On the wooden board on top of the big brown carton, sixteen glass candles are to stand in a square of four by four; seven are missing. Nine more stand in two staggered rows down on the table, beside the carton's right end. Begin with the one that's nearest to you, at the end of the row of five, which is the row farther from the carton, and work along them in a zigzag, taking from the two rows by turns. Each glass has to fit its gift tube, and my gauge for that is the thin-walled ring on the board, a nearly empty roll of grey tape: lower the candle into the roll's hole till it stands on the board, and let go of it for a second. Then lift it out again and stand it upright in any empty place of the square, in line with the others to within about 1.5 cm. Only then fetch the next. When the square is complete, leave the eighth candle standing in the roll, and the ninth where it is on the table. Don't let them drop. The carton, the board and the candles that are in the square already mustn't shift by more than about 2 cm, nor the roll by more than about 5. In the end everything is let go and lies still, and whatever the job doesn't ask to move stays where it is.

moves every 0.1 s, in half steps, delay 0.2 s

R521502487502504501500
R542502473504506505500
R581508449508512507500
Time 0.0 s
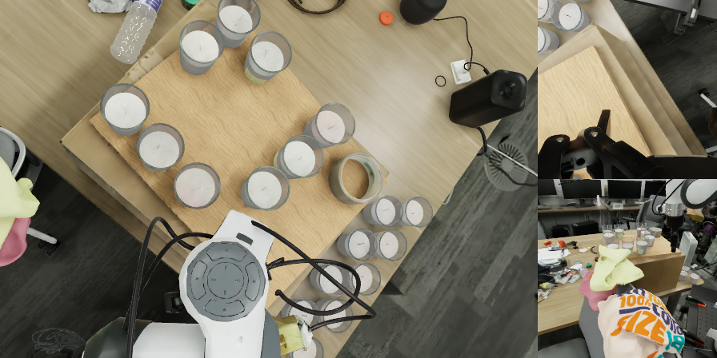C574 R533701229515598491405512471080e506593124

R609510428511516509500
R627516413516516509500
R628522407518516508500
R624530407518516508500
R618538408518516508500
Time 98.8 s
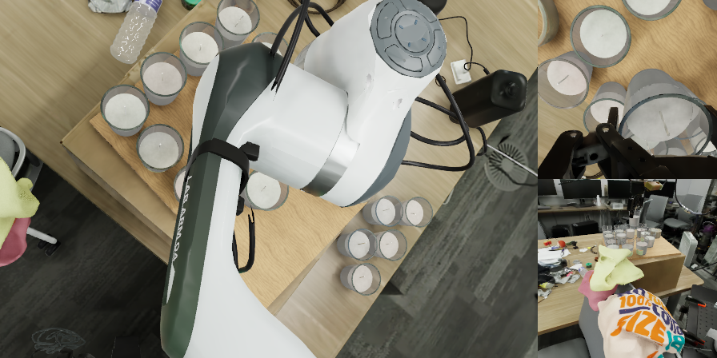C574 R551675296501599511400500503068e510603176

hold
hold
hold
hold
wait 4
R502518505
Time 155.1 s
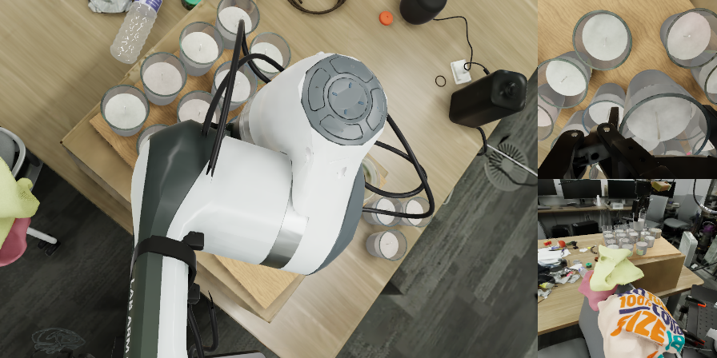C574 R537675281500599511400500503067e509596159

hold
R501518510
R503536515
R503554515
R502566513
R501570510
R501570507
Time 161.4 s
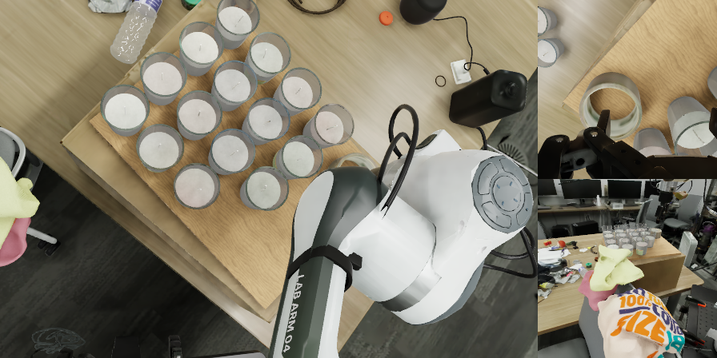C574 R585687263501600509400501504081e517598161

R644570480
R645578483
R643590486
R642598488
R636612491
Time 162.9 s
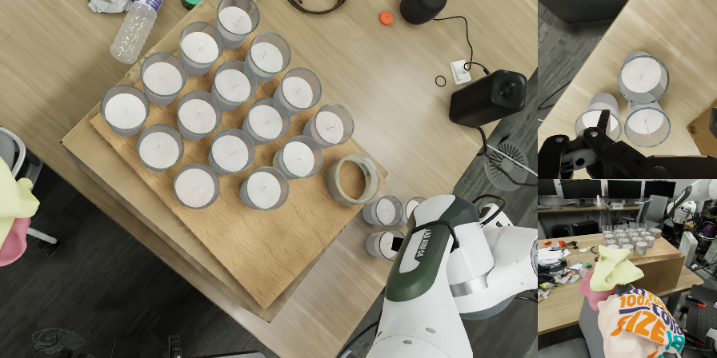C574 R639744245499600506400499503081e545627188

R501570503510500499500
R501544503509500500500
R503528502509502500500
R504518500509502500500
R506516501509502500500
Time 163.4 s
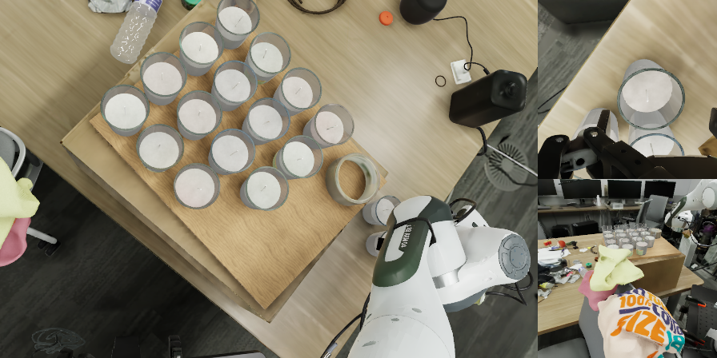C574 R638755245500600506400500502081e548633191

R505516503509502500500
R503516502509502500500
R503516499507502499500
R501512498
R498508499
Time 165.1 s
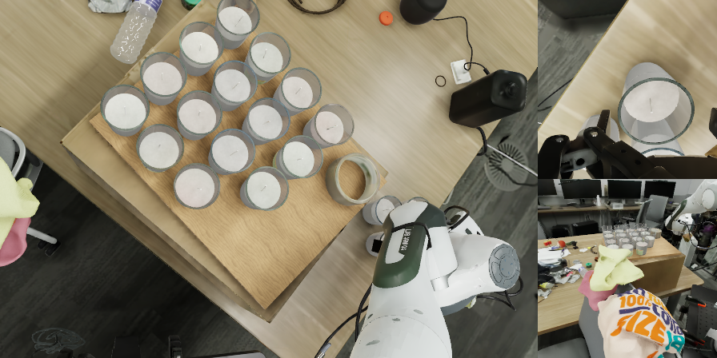C574 R639763245500600510400500503081e550636191

R505528503
R505518503
R507508504
R507504504
R508502507
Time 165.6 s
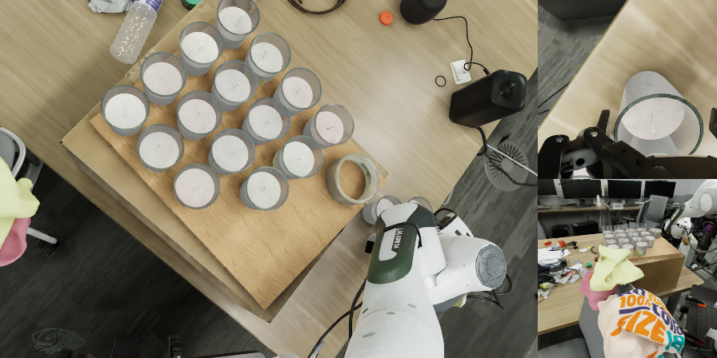C574 R638768244501600509400500503081e551639192

R506502506
R506502506
R507502504
R507502504
R505502503
hold
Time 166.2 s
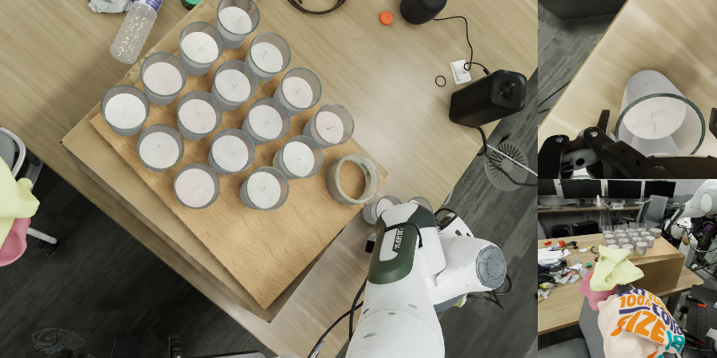C574 R639768244501599510400500503081e551639191

hold
hold
hold
hold
hold
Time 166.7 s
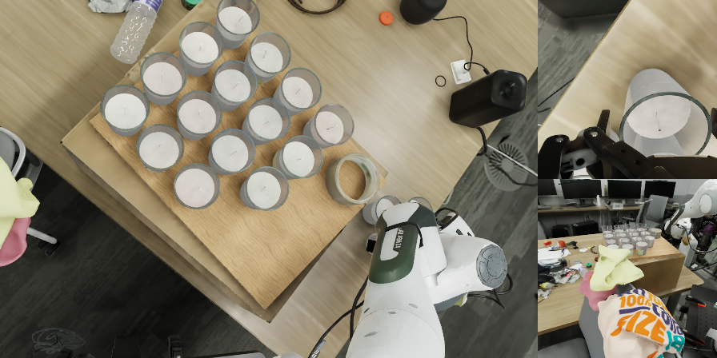C574 R639768245501599510400500503081e552640192

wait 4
R498498499499500502460
R498498499499500502460
R500498500500500500460
R501498498500500500460
R501498498500500500460
R501498498500500500460
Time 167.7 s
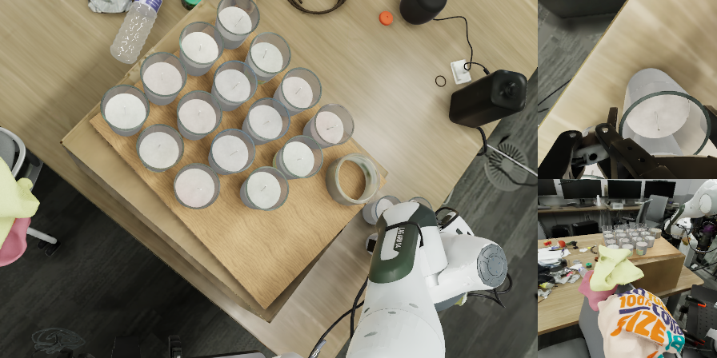C574 R639768245500599510400500503069e552640191

R501498498500500500460
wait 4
R493478487
R490460474
R487430465
R483402461
R481368464
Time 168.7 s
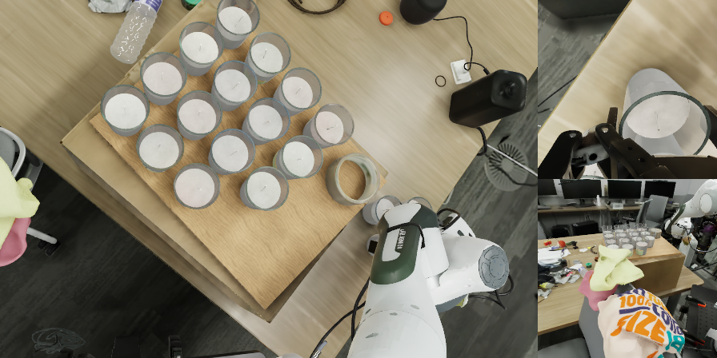C574 R640766243500599510400500503069e551637190

R480344470
R477332480
R473330487
R467334493
R464340498
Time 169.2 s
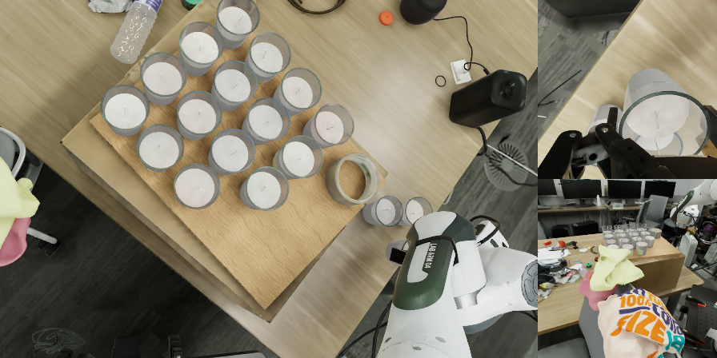C574 R641741241499599512400499502069e546625184

R458346506494502499490
R454350513495504497490
R445356524495504497490
R440358533495504497490
R428368542495504497490
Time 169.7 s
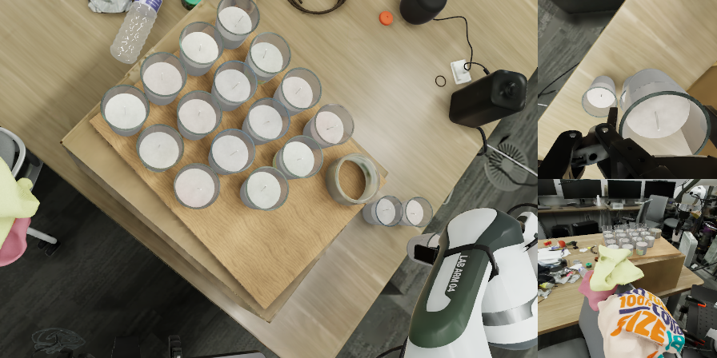C574 R635712244499599512400499501069e538613177

R422376548495504497490
R412390554495504497490
R405402559496504495490
R397420566496504495490
R391432572496506495490
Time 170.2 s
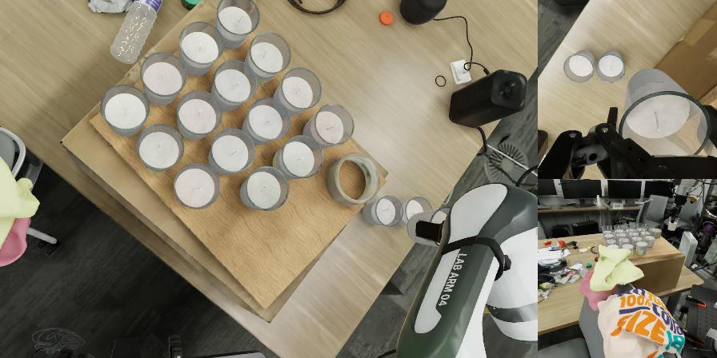C574 R620690255498599512400498500069e530607173

R391452572496506495490
R394468571496506495490
R413488561496504495490
R428500554496504495490
R452510533496504495490
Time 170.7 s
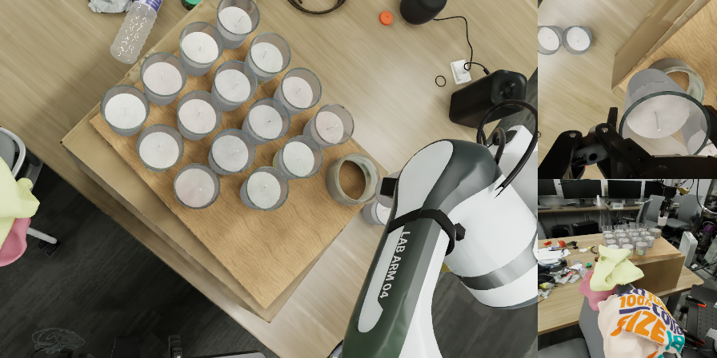C574 R599682270498599512400498500069e524604172

R470516517497506494490
R488516505497506494490
R497512501497506494490
R503506502498504492490
R504504505498504492490
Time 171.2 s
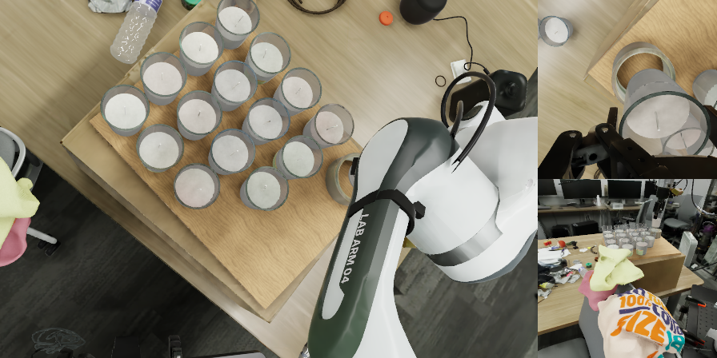C574 R592683274496599511400496501069e522604173

R504502505499504493490
R503502504499504493490
R502502505499504493490
R498502503
hold
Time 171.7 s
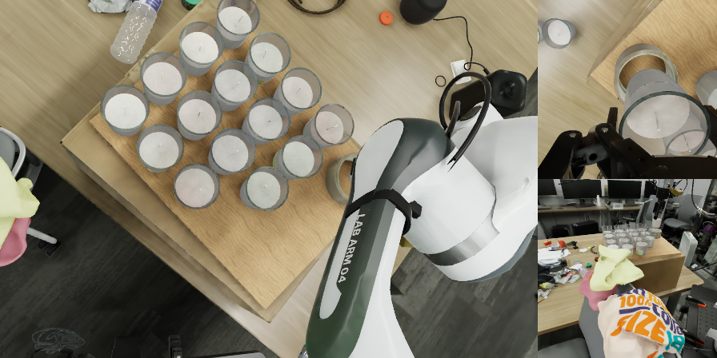C574 R593684274499600510400499502069e521604173

hold
hold
R502498497
R500498496
R503514499
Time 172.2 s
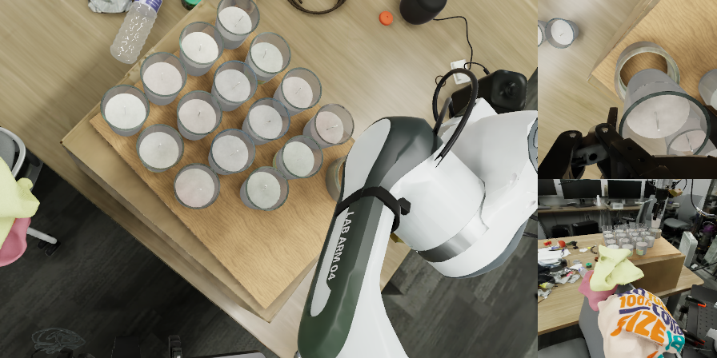C574 R592684275501600510400500503069e521604173

R505532503
R505548503
R505560503
R503564504
R500564504
R497556505
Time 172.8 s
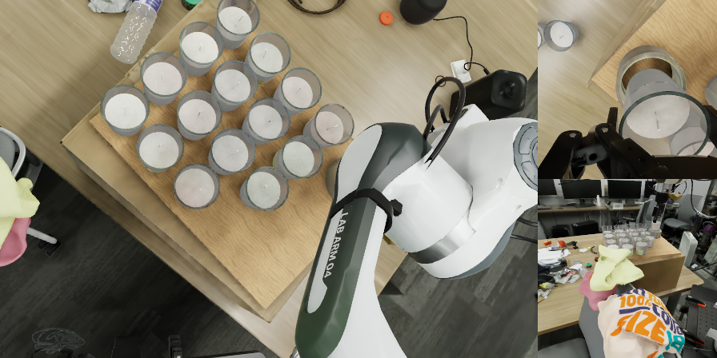C574 R593691274501600509400501504069e521604174

R495548504
R494536506
R496530507
R498520508503496504490
R499512511503496504490
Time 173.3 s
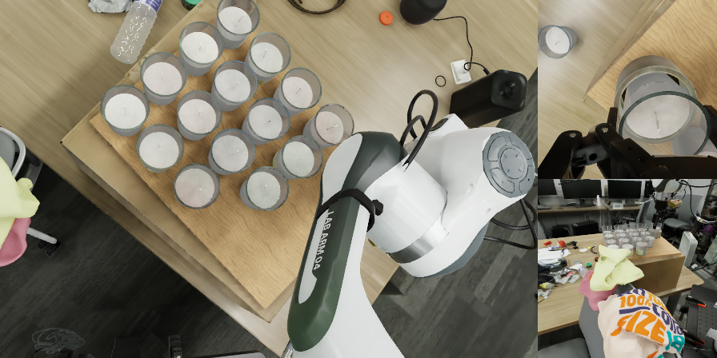C574 R592699273502600509400502504069e521605175

R499508511503496504490
R499506511504496505490
R499506511504496505490
R499506511503496504490
R501506510
R502506508
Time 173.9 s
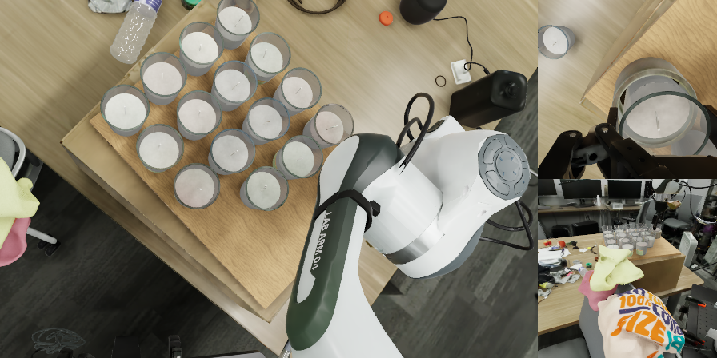C574 R592700273501600509400501503069e521605175

R503504506
R506500506
R504500505
R504500505
hold
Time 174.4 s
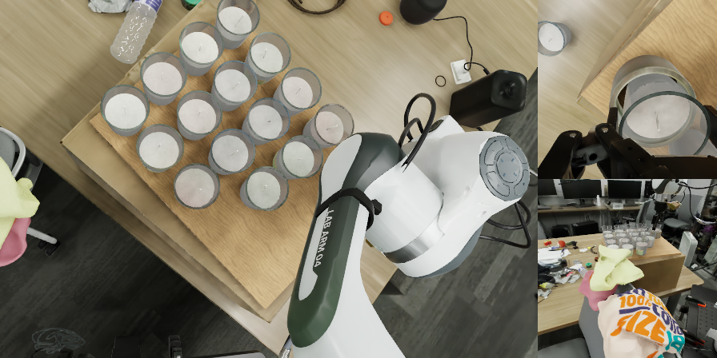C574 R592701274500599510400500502069e521605175

hold
hold
hold
hold
R497500496
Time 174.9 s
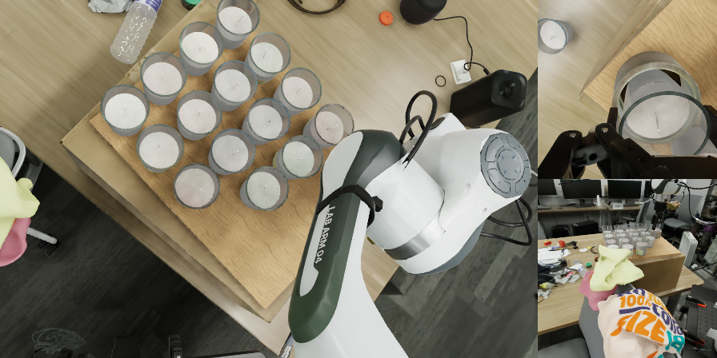C574 R592701274501599510400500502069e522606176

R497500496
R497500496
R497500496
R497500496
R499500497500500500514
R499498497500500500512
R499498497500500500512
R498498499500500500507
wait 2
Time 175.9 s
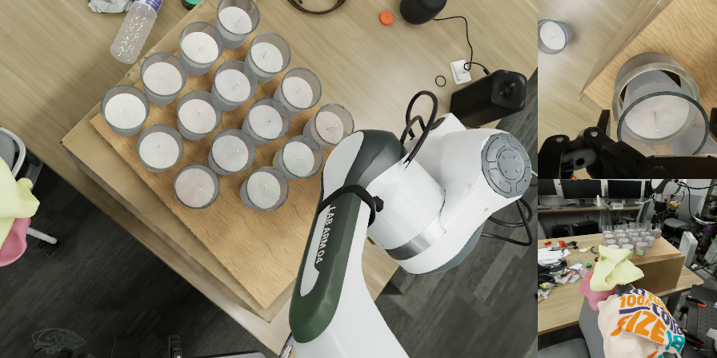C574 R592701274500600510400500502081e522606176

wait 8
R499500497500500500460
R499500497500500500460
R501500498500500500460
R499500497500500500460
R499500497500500500460
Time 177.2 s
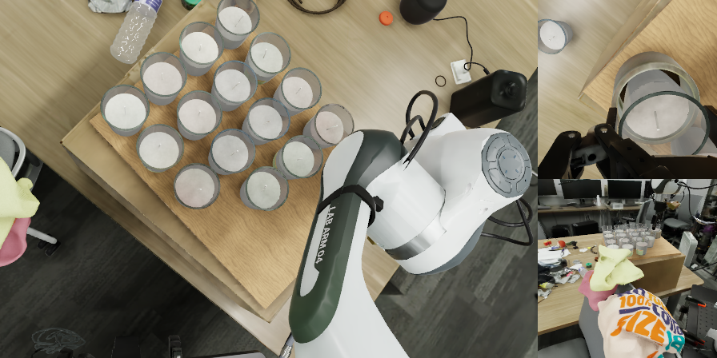C574 R592701274500599510400500502069e522606176

R499500497500500500460
R499500497500500500460
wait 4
R499478497
R497456496
R499424497
R501398498
R482376495
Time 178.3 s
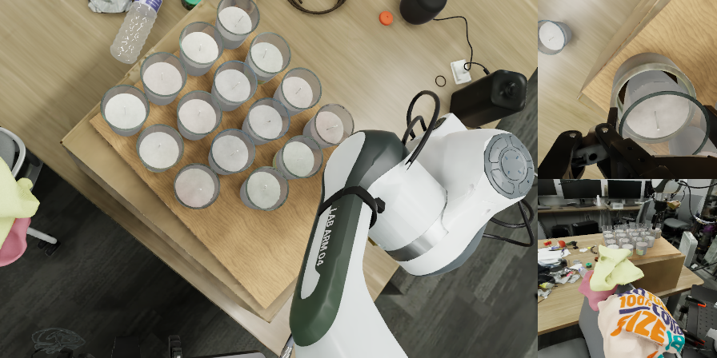C574 R591698274499599510400499502069e521604174

R466364488
R426382477
R394404468
R368436461
R353462452
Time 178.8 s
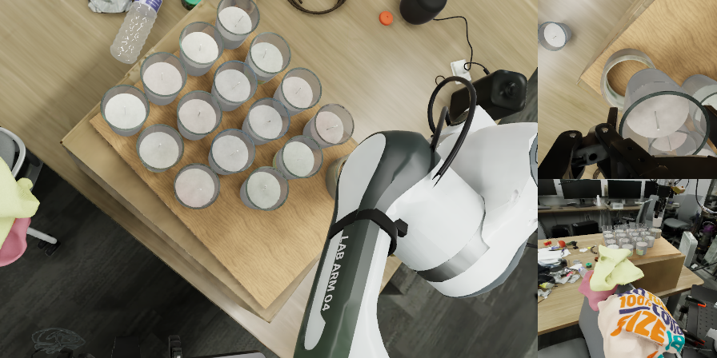C574 R584676271499599510400499501069e518599164

R349480443
R349490438
R359496441
R368500449504504497490
R390504459506504497490
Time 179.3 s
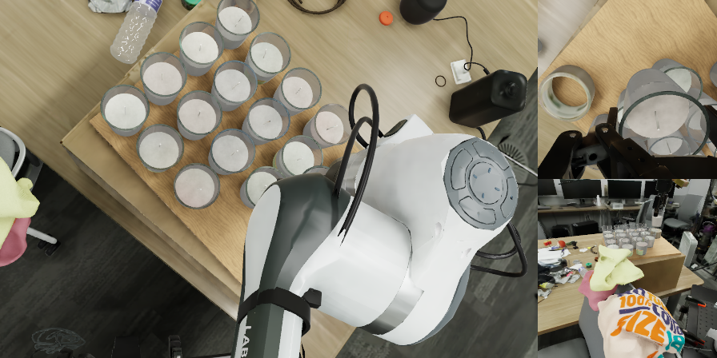C574 R555672262499600508400499501069e512594147

R409508470506504497490
R437512478506504497490
R458512485506504497490
R480508495505504496490
R494502503505504496490
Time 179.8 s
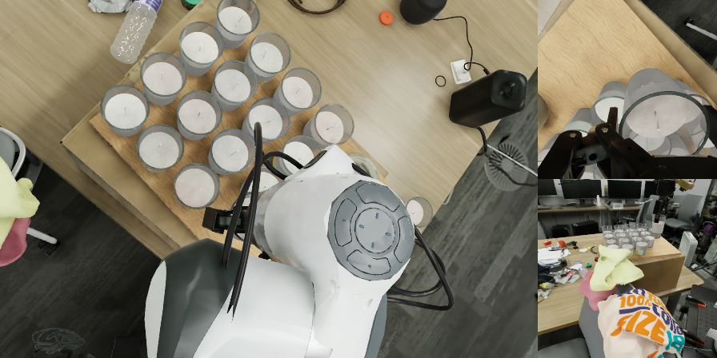C574 R537674254499600508400498501069e509593134

R501496510505504496490
R504492514506504497490
R505492516506504497490
R505490516505502496490
R502492513
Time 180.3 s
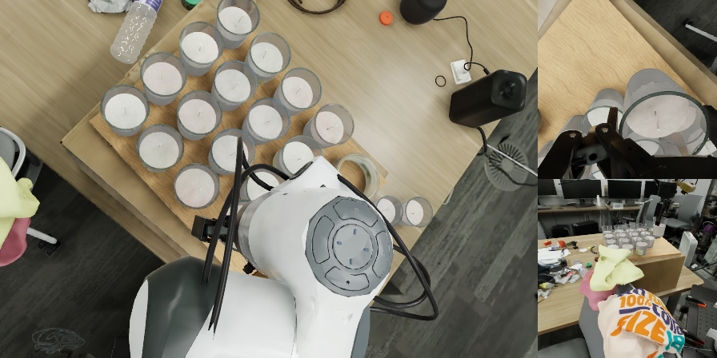C574 R536675253499600509400499502069e509593132

R502494508
R502496505
R504498505
R505498503
R503498502
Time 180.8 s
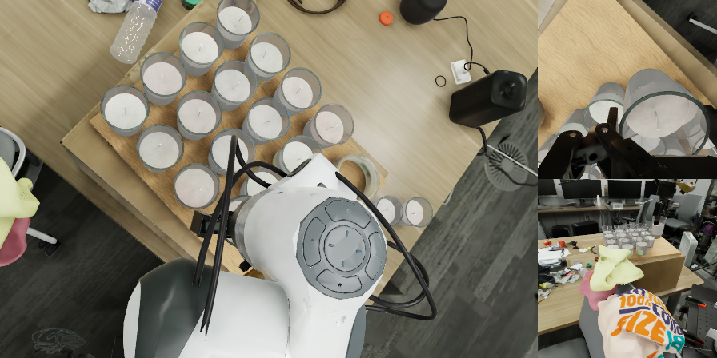C574 R536674254501599510400501502069e509593131

R503498502
hold
hold
hold
hold
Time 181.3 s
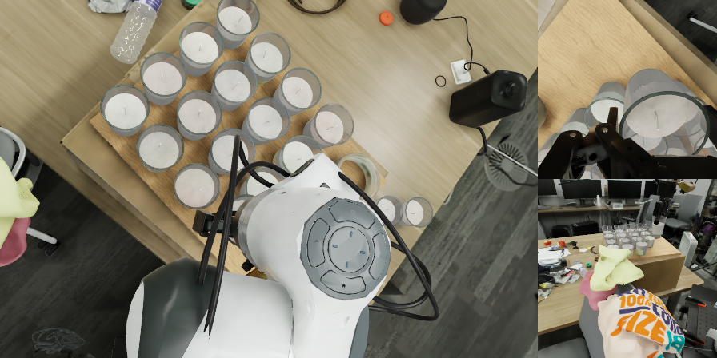C574 R536674254501599511400501503069e509593132

hold
R502520505
R501536510
R501554510
R501568510
R500574504
R499576502
R497572498
R497570496
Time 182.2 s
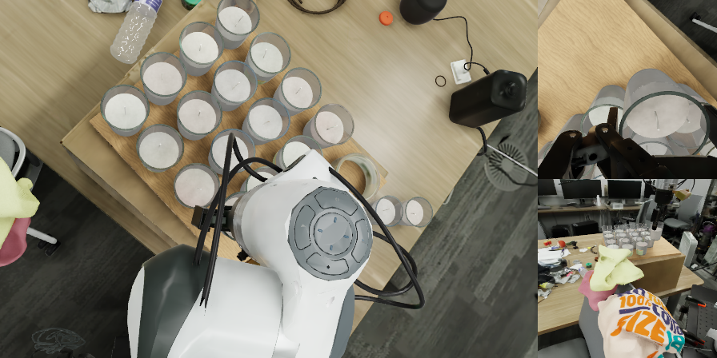C574 R537684256502600509400501503069e510593136

R497566494
R496562491
R494556490
R494550490
R494540490
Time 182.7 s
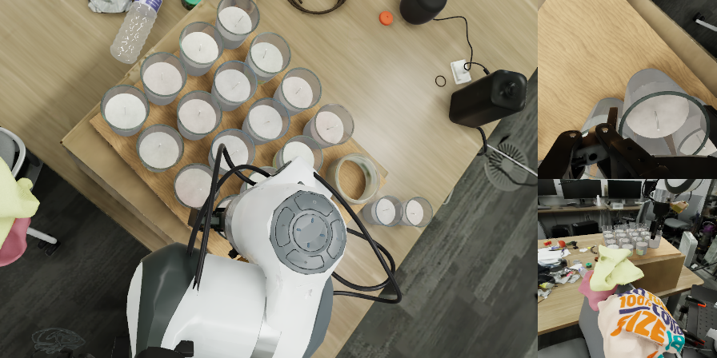C574 R537695256502600509400502503069e510593139

R496532491
R497522494
R497516494
R496510495
R496510495
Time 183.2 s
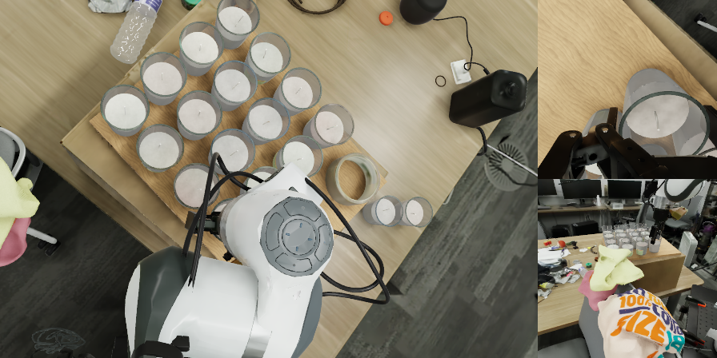C574 R536700255502600509400502503069e510593140

R496508495
R496508495
R496508495
R497504496
R497502496
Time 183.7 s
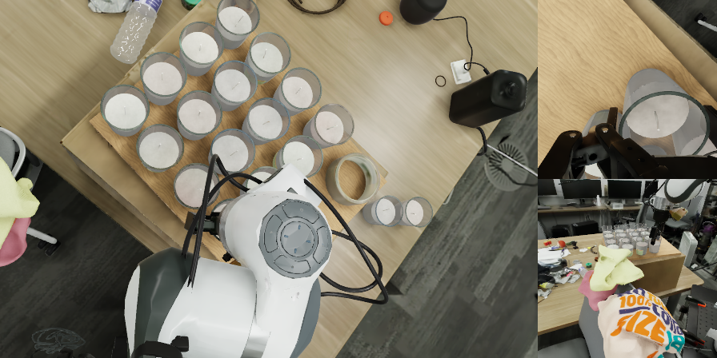C574 R536700255502600509400502502069e510593140

R497502496
R496502495
R496502495
R495502497
R497502498
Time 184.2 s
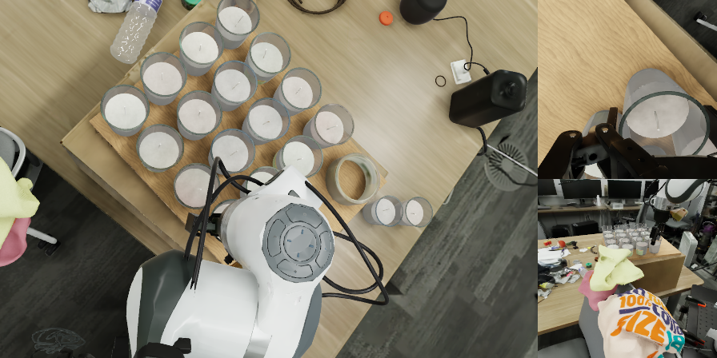C574 R536700255501599510400501502069e510593140

R497502496
R497502496
R497502496
R497502496
R499502497499500502514
R499502497499500502512
R499502497499500502512
